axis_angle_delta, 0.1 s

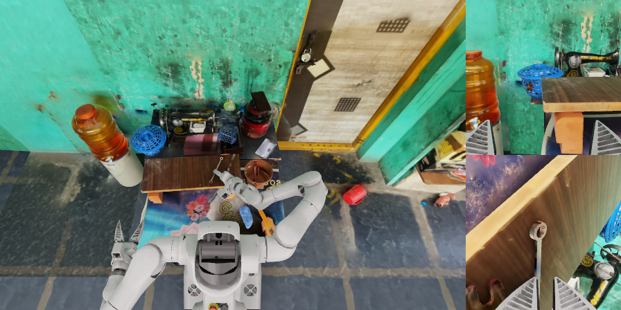R 514 39 158, 65 50 -57, 20 61 77, 16. L 203 467 197, 98 3 -21, 3 -100 0, 108. Camera -163 -19 1507, 51 -3 -86, -1 -100 3

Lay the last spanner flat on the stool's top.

right position: -1.2 -1.3 1.1; rotation: -0.71 0.06 0.70 0.7; gripper: 1.8
left position: 0.0 0.0 0.0; gripper: 11.0
